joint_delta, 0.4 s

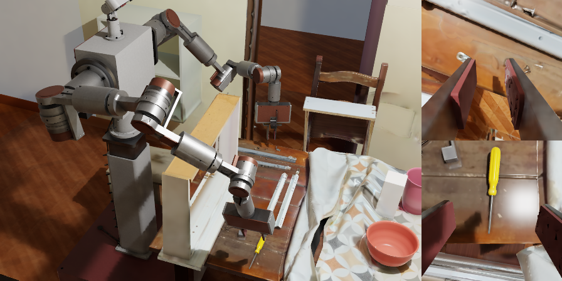R joints 9 83 -63 -48 -7 -48 92, 652 -342 131, 9 38 -92, 100 -4 9, 60. L joints -126 -71 133 -94 -43 99 23, 548 328 74, 5 -15 -99, -93 -36 1, 23. Camera 906 -1477 1296, -28 78 -56, 94 34 0

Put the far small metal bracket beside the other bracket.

R500500500500500500500499 L446519519589426470790499
